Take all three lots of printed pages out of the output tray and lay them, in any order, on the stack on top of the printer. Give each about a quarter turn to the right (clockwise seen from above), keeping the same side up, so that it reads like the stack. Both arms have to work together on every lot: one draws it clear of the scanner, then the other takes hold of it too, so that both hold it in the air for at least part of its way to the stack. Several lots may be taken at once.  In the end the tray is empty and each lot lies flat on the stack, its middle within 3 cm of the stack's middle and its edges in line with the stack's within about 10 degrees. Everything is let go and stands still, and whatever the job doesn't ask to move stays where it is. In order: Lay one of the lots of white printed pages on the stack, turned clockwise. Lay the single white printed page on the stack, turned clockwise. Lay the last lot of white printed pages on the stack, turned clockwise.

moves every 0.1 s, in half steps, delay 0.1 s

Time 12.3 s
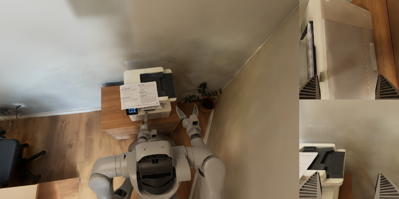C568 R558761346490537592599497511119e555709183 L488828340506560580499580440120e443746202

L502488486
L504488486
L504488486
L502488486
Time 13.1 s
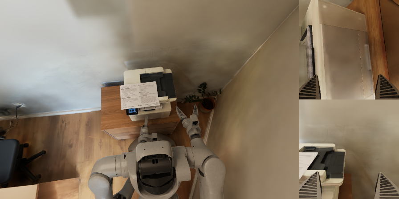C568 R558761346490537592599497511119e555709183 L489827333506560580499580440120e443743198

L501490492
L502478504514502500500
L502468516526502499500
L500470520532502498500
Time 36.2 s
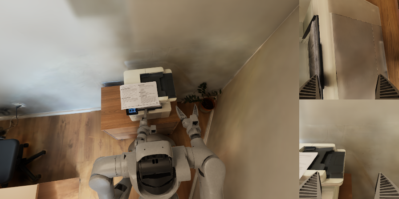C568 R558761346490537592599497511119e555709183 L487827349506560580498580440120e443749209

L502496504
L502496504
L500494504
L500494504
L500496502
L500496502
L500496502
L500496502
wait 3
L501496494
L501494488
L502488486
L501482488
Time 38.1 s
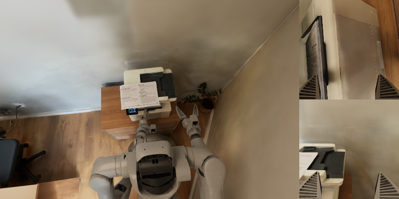C568 R558761346490537592599497511119e555709183 L486824347506567574498575433120e443749209

L498496538488500501500
L497508566
L495524548
L500526522
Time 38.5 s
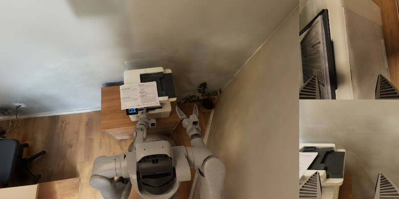C568 R558761346490537592599497511119e555709183 L486824355505572570498570428120e445753217

L502518504
L500510500
L501506494
L501506490
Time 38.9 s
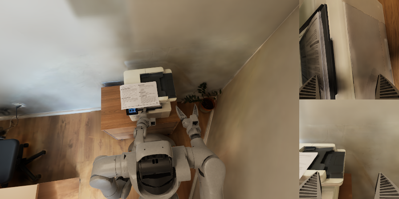C568 R558761346490537592599497511119e555709183 L486826357505571570498570429120e445753220

L502504482
L503504476
L503504472
L503504470
L502504468
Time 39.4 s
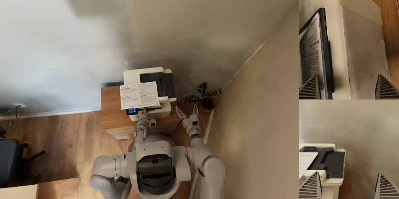C568 R558761346490537592599497511119e555709183 L486825354506571570498570429120e445753217

L502502468
L502502468
L503504470
L501504470
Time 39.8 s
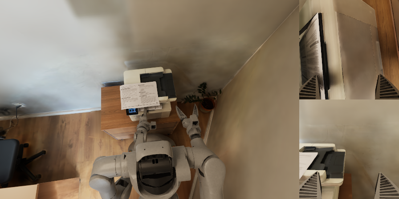C568 R558761346490537592599497511119e555709183 L487825349506571570498570429120e445751213

L502502468
L502502468
L504504468
L502502468
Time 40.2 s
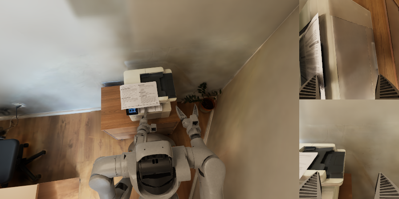C568 R558761346490537592599497511119e555709183 L487824345506571570498570429120e444749209

L502502468
L501500470
L503500470
L501500476
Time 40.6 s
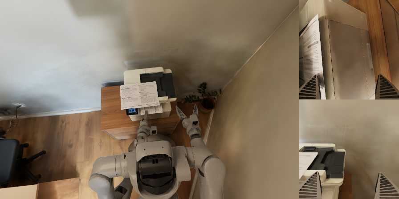C568 R558761346490537592599497511119e555709183 L488824340506572570498570428120e444748206

L500502480
L501494492512500501500
L502488502524500499500
L502492502532502498500
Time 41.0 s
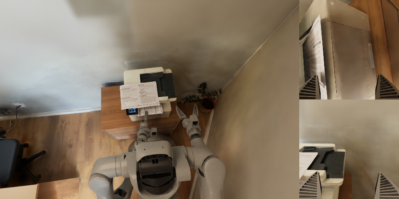C568 R558761346490537592599497511119e555709183 L488822339506569573498573431120e444746203

L500492504534502498500
L497492506536500498500
L499488508536500498500
L497488512536500498500
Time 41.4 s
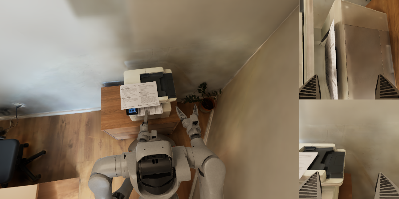C568 R558761346490537592599497511119e555709183 L489817342508547588500588453120e440744200

L496484518538500498500
L500482518536502498500
L502482518532502498500
L501492512518500500500
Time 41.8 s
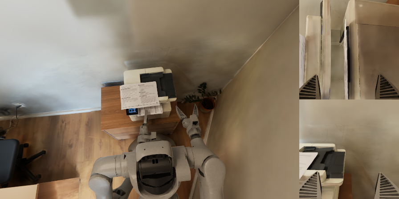C568 R558761346490537592599497511119e555709183 L489812345509521597502598479120e440747205

L499504506
L500504500
L498504498
L498504498
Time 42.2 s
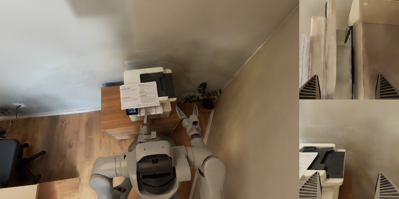C568 R558761346490537592599497511119e555709183 L489810347509513599502599487120e441748208

L498504498
L500504498
hold
hold
hold
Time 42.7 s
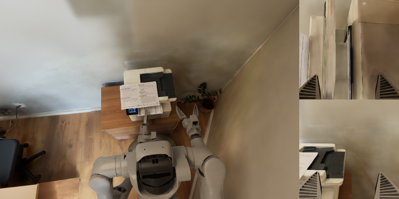C568 R558761346490537592599497511119e555709183 L489811347509513599502599487120e441748208

hold
L500500500500500500460
L500498500500500500460
L500498500500500500460
L500500500500500500460
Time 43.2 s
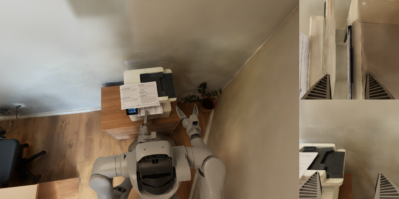C568 R558761346490537592599497511119e555709183 L489811347509513599502599487071e441748208

L500498500500500500460
L500498500500500500460
L500500500500500500472
L500502498500500500491
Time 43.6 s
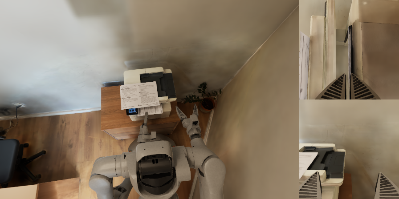C568 R558761346490537592599497511119e555709183 L489810347509513599502599487008e441748208

hold
hold
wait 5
R494502497494496513460 L502490480508502501499
R491504493489492529460 L504480460518504502499
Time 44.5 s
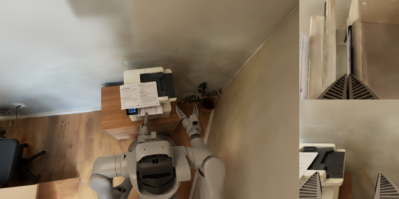C568 R558761345489538592599499512110e555710184 L489810346509511599502599488001e441748208

R487502489488492535460 L509486422516506502499
R485500488488492535471e518532516 L510494394512508501499
R484496480486492535479e531524512 L510502378506516501499
R479494471486490533500 L506506378500522500499
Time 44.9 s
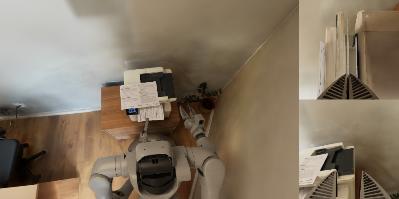C568 R555761343474541588596524516047e557715186 L491806331514500599500600500001e438745203

R476492463486490533500 L501504385498532498499
R479492457486490535500 L496502395498538500499
R479490451486490535500e537480490 L493500403500542500499
R478488447486492535500e542466483 L492498407500542500499
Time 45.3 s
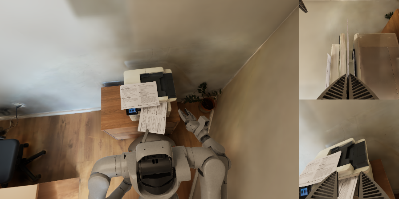C568 R551758335458540581585548520045e562717187 L492806309536500593500600500001e423737198

R476492441486490533500 L489496420498542500499
R477492439484490532500 L490494430498542500499
R477490439484490534500 L485484450500542500499
R475490439484490534500 L484474466500542500499
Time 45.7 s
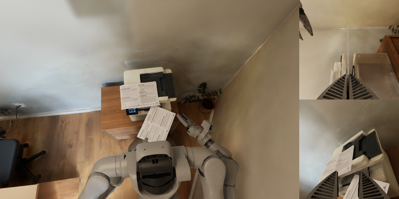C568 R545755324444535575569569520045e569711184 L491806293561501579500600499001e405729202

R478490445484490534500 L481444486502542500499
R478490449484490534500 L482420496500542500499
R475492455486490533500 L485402504500534500499
R474494459486490533500 L489392507498526500499
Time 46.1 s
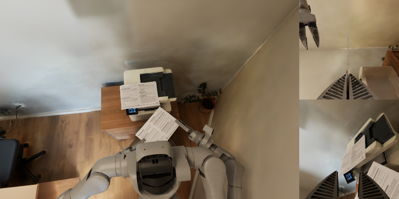C568 R541752315432527568551584517045e573708184 L487796290579500562500600500001e391720212

R473494471484490534500 L482396516498518498499
R474496481484490536500 L475408521496516498499
R475524491486490535500 L455440541496512500499
R476548497488490535500 L442464554496510500499e487474523
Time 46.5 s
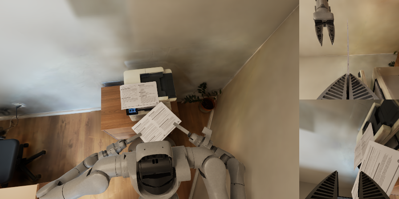C568 R535751309422515561525596509045e580712188 L480774298586500550500600501001e379701223

R479576506488490535500 L437484557e500502502
R481596512488490535500 L446490554
R478580518494494519500e518560556 L470496533
R475554521e504536533 L490494517e508520483
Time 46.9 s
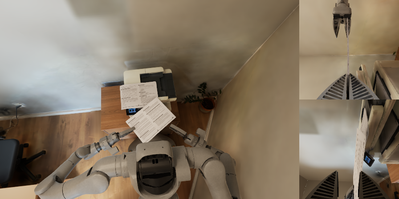C568 R530766309417500555501600501045e584725197 L470771307588501548499600499001e378699226

R467526526 L500496504e512524469
R458510532 L500498504
R464498530
R475494523
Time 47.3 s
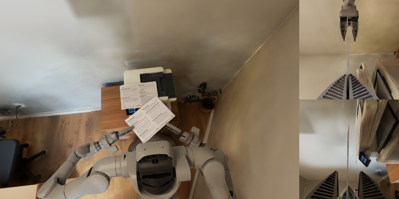C568 R524772314416500554501600501045e583730202 L469771308588500548500600499001e379702223

R487494513 Le506512487
R493494505 Le506512487
R498496502
hold
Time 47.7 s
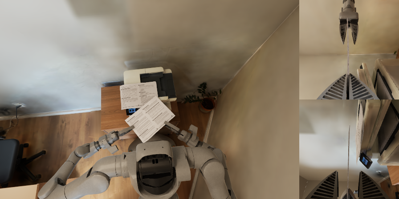C568 R522772316416500555501600501045e582732203 L469771308588500548500600499001e379702222

hold
hold
hold
hold
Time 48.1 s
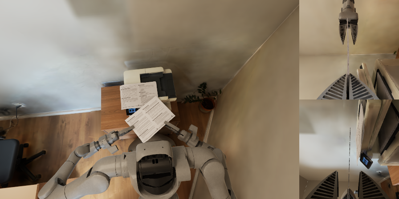C568 R521771316416500555501600502045e582732203 L469771308588500548500600499001e379703222

hold
R498500500500500500460
R498500500500500500460
R500500500500500500474
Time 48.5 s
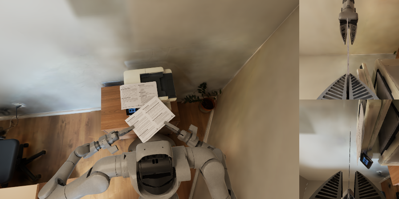C568 R521771316416500555500600502014e582732203 L469771308588500548500600499001e379703222

hold
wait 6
R496500518500500500506 L496498520500502500506
R492498535 L492498539
R487496565500502500500 L486494573
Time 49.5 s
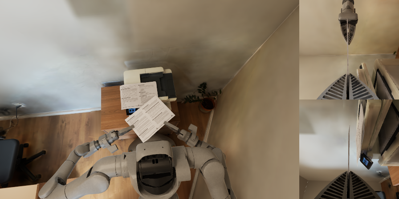C568 R521771318416500555501600501001e581733204 L468771310588501547500600499001e379704224

R482496585500504500500 L481494595500504500500
R481492595 L478490608e503546565
R479490594502504500500 L477484612504504500500e509548565
R481490595 L477486612
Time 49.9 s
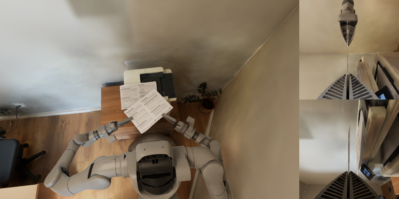C568 R517771334418501557501600500001e579742214 L465771327590501545500600498001e379710235

R481490595502504500500 L477484614504504500500
R485492577 L481484595
R489490561502504502500 L486484575
R494496534 L492492539
